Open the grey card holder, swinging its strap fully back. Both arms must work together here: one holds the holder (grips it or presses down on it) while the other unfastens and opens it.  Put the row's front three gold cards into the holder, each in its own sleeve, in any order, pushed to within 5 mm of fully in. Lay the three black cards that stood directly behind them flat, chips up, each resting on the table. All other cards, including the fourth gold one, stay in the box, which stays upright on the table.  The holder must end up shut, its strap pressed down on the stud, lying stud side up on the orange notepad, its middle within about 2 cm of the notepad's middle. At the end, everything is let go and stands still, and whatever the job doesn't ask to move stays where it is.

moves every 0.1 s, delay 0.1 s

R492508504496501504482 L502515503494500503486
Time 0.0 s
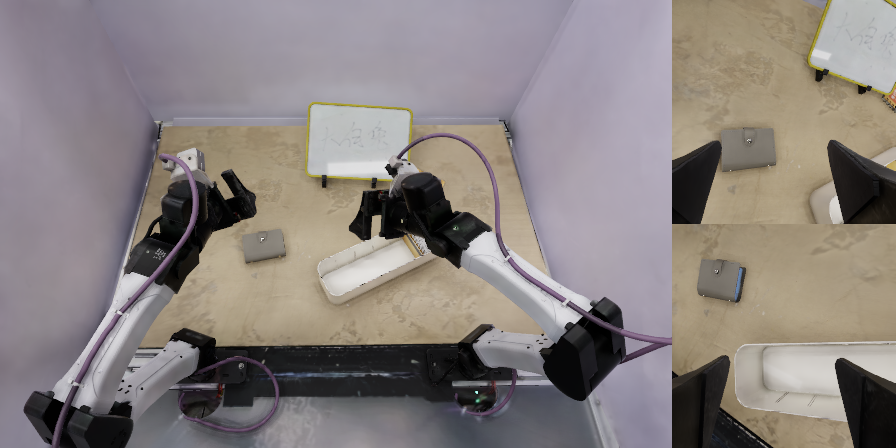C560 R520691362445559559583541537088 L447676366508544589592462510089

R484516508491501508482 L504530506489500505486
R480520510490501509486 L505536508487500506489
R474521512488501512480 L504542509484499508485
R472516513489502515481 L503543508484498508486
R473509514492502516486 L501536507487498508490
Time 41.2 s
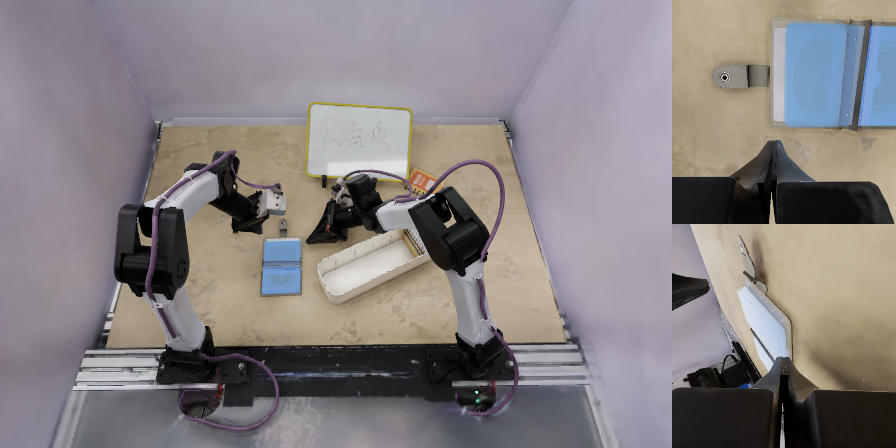C560 R484734373415552504552585494000 L455727374557582500506496400000

R504493500
R502491503
R501492502
R500497501
hold
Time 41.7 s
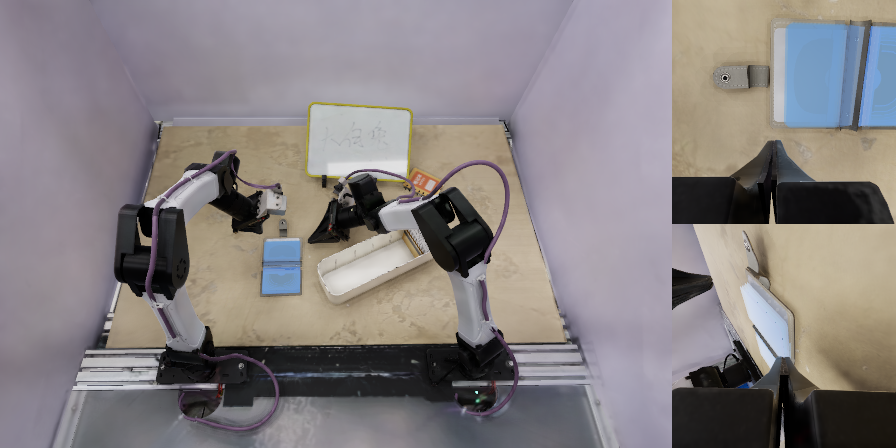C560 R485732373415552505552585494000 L455727374557582500506496400000

R500503499
R500503499
R500503499
R500503499
R500503499
R500503499
R500503499
R500502499
R500502499
R500502499
R500502499
R500502499
R500502499
R500502499
R500502499 L509503492500500500540
R500502499 L518505483500501500540
R500502500 L517506482500501500539
L517505478499500500526
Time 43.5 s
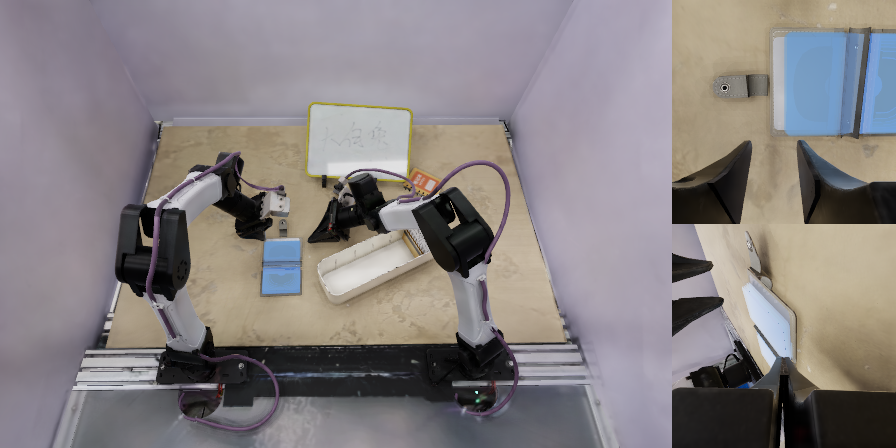C560 R485732373415552505551586494000 L460728371557582499502497400041

R500502500 L512503483500498500522
L511503484500497500514
L509503485500497501500
L506506489
L500509494500497501500
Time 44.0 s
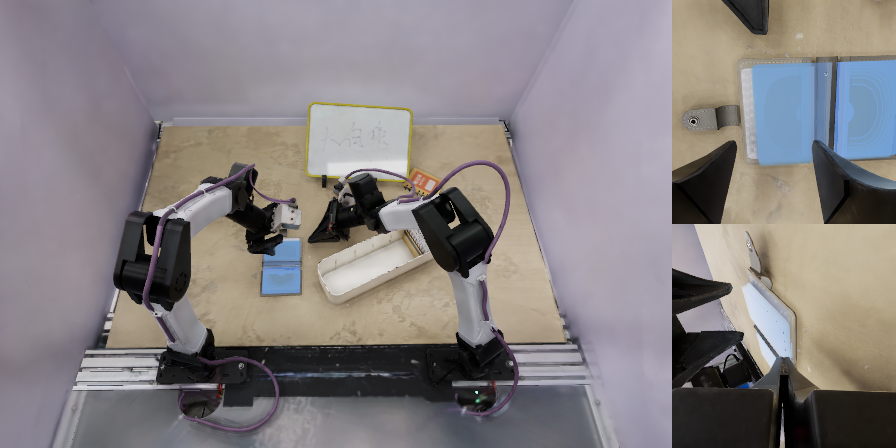C560 R485732373415552505552585494000 L465729367557582499500498400063

L496509496499496501500
L496510496499497501500
L496511496499497501500
L496512494498497502500
L495514494498497502500
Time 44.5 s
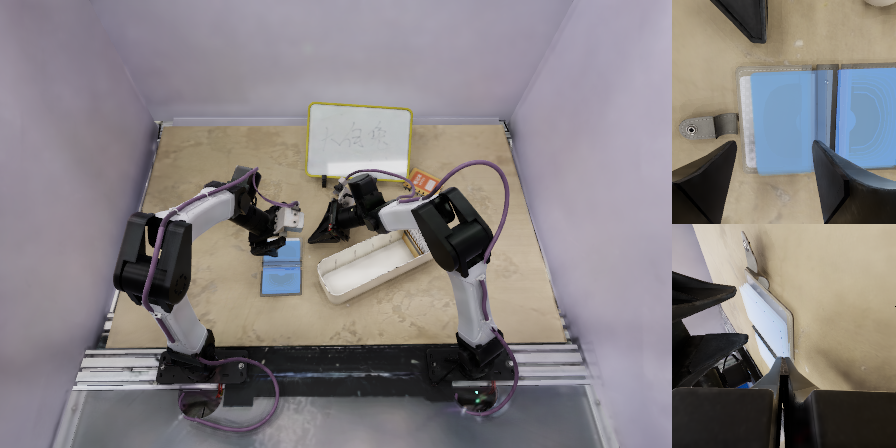C560 R485733373415552505552585494000 L466731367558582500501500400063

L495515494497497502500
L495514494497497502500
L495512494497498502500
L495512493496498502500
L495512492496498502500
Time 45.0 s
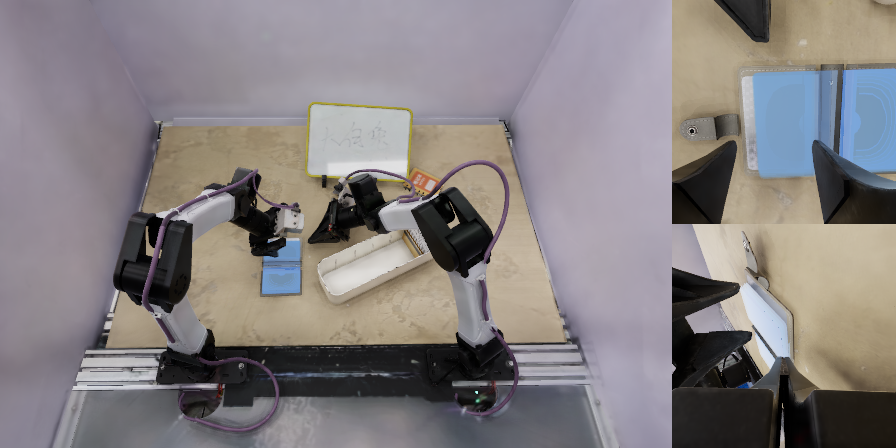C560 R485733373415552505552585494000 L466732367558581502501501400063

L495512492496498502500
L495512492496498502500
L495510492496498502500
L497506495497498501500
L498502498
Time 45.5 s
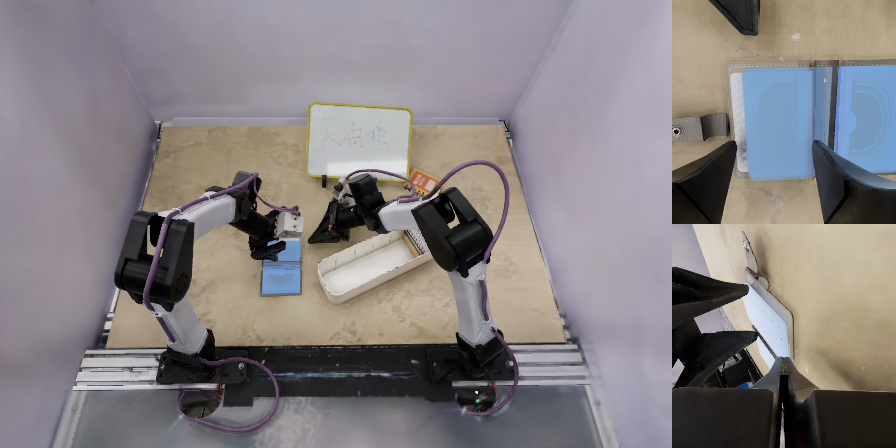C560 R485733373415552505552585494000 L465735365557582500502498400063

hold
hold
hold
L499500501500500500479
L499500501500500500479
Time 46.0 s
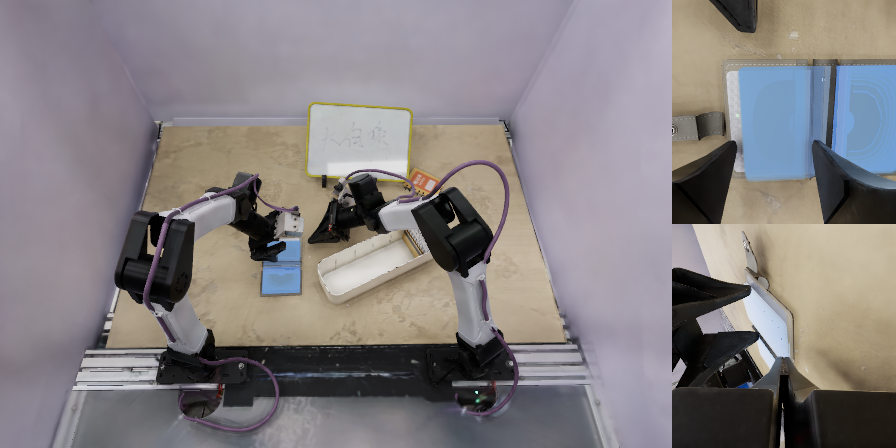C560 R485733373415552505552585494000 L465735365557582500503497400058

L499500501500500500484
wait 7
L500498499504500500500
L500496498509500501500
L499494497517500501500
L499491496524500501500
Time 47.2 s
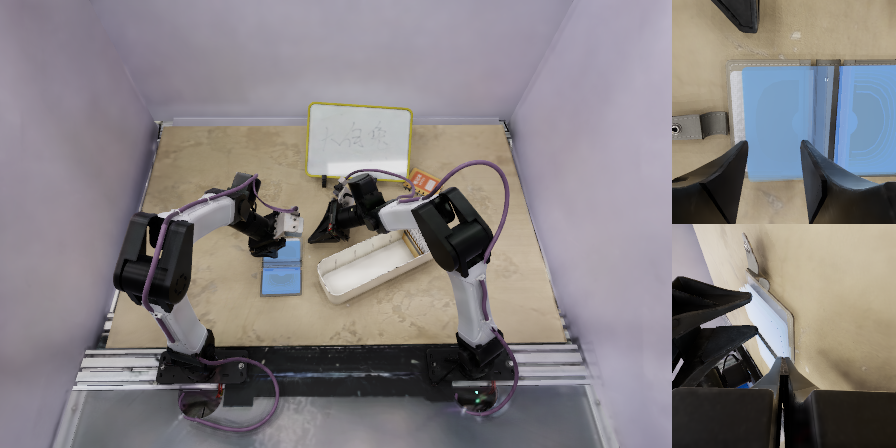C560 R485733373415552505552585494000 L465734365558582503503501400043

L499490496528500502500
L500490499529499503500
L503489500530499502500
L503489501530499502500
L503488500530499501500
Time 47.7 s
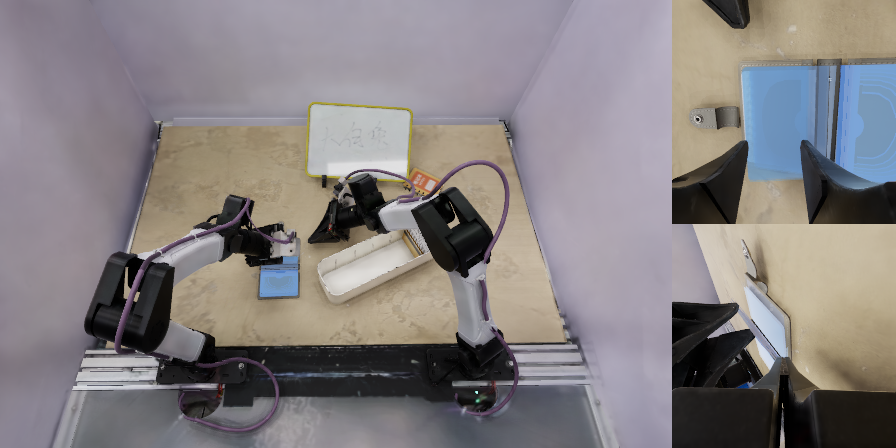C560 R485733373415552505552585494000 L464732362556578528503532405043

L503489500530499501500
L503489499529499500500
L503489499528499500500
L503490501521499500500
L503492502513499500500
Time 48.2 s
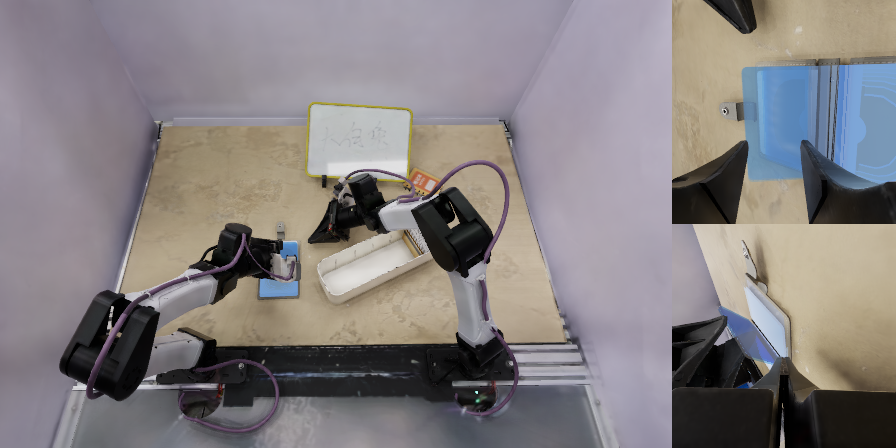C560 R485733373415552505552585494000 L464730360555565553502563422043

L503493503508500500500
L503493504506500499500
L503493503506500499500
L503493503506500499500
L503493503505500499500
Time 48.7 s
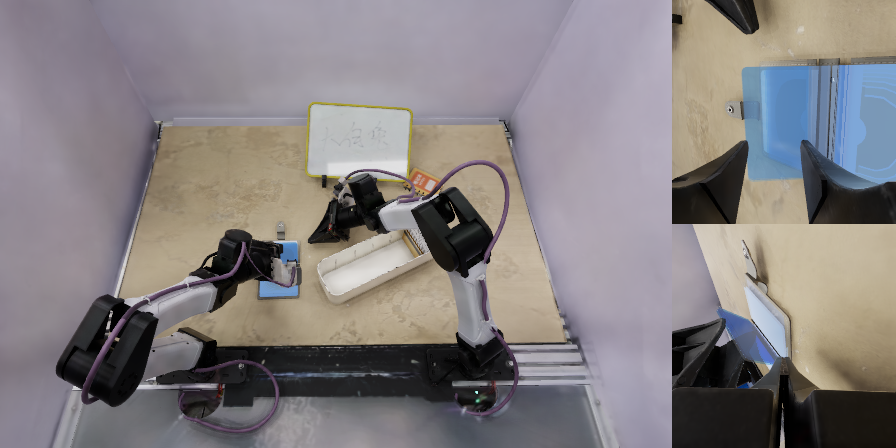C560 R485733373415552505552585494000 L464730360554564555502564423043

L503493503505500499500
R495504498500501500500 L503493503505500499500
R489509496500502500500 L503493503505500499500
R480508496 L503493503505500499500
R472508496 L503494503505500499500
R471504497 L503494503504500499500
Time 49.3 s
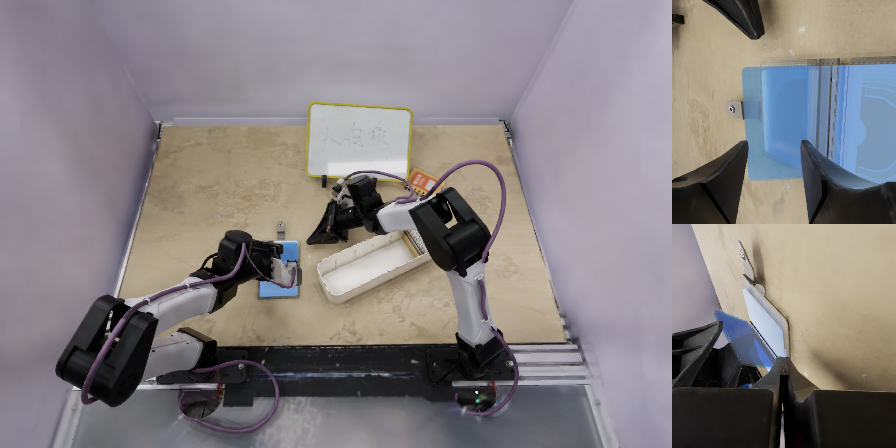C560 R483735372415552505552585493000 L464730360554563556502565424043

R475499501501503501500 L503494503503500499500
R485497506502504501500 L502494503
R492499507502505501500 L502494503
R495501506502504500500 L502494503502501499514
R496501505501504500500 L502493504502501499514
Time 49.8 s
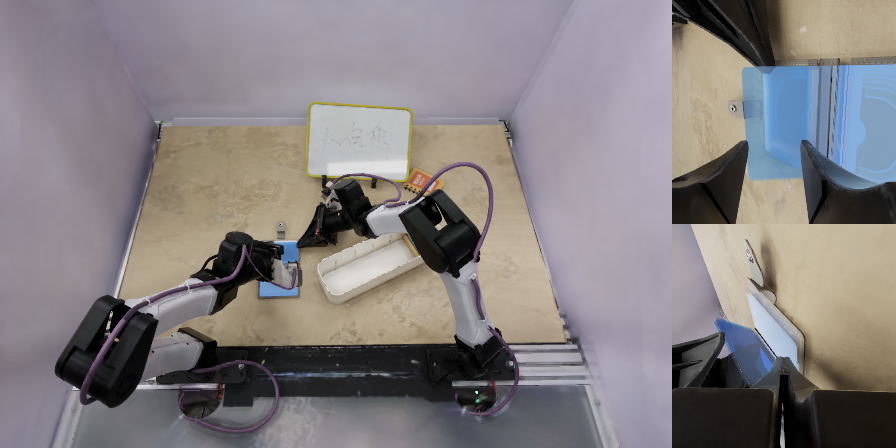C560 R477735371415552504552585493000 L464730360554562557502567425046

R496502504501503500500 L497489502502501499514
R496502503 L492487499
R496501502 L479485497
R497498500 L467489496
R498493498 L467495501487502501486
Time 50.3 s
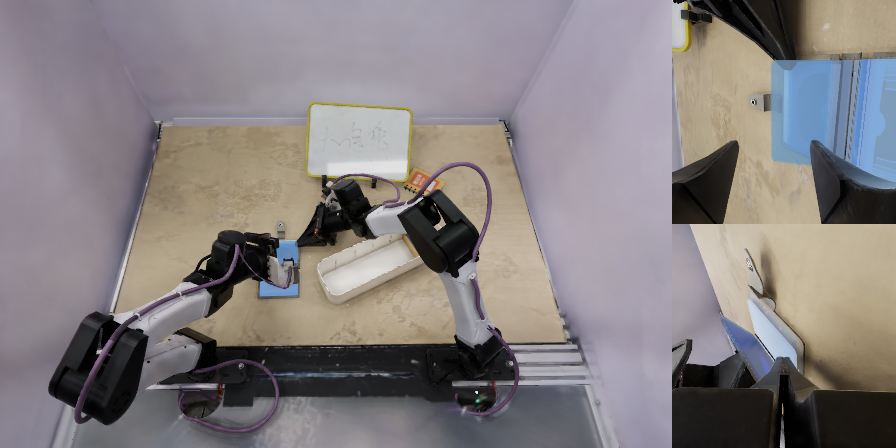C560 R476735371415552507552585493000 L459723362553557563506571430059

R500489496 L476499505478505501485
R501484492500496499500 L490502507472507499476
R501479487500492498500 L497506503469508498486
R499476479500486497500 L499516494467507497478
R497471473501481498500 L500513492467506497487
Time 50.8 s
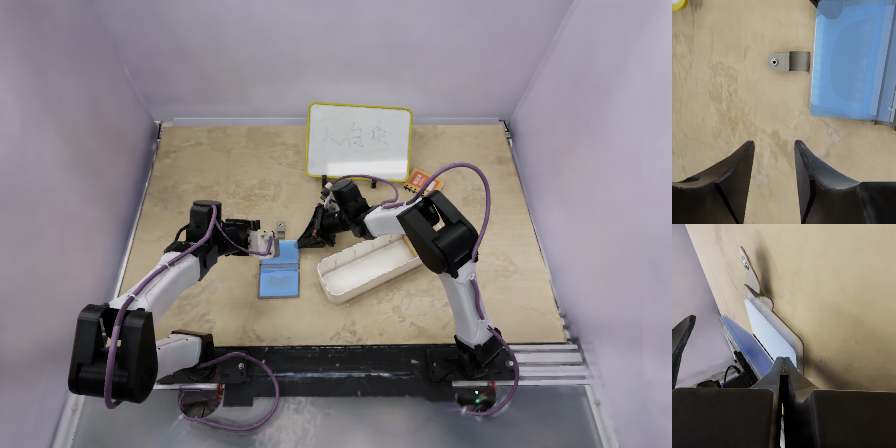C560 R476736370416554505554584492000 L450720370552568552506557418032

R496470466502477499500 L499512493468504496480
R497473460501474499500 L498511493467504496489
R498481458500474499500 L499512492467503496492
R499486458500474499500 L499512492467503496500
R500494458499474498500 L501510486474502496500
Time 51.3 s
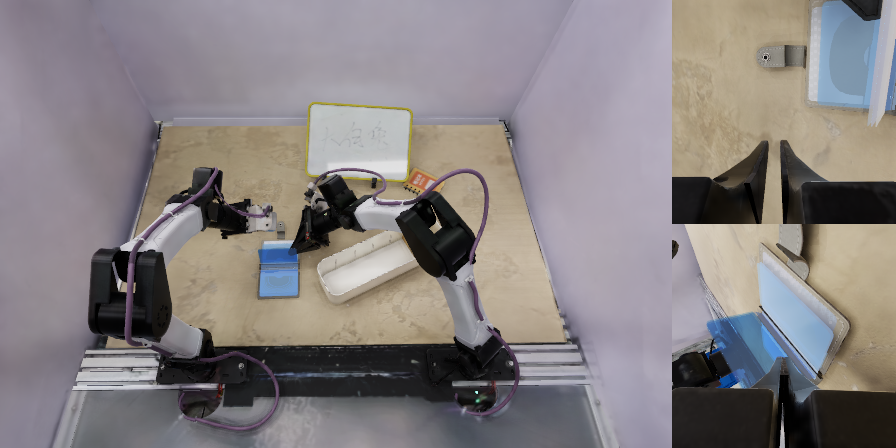C560 R472731362419557488557582507000 L449722376553580528504531405010

R500501459498474497500 L502507481480502496500
R509491468497483490514 L502504477486502495500
R519480475497493484507 L503502481489502495500
R524477482497499484506 L503500487492502495500
R530466490499504481500 L503500489493501495500
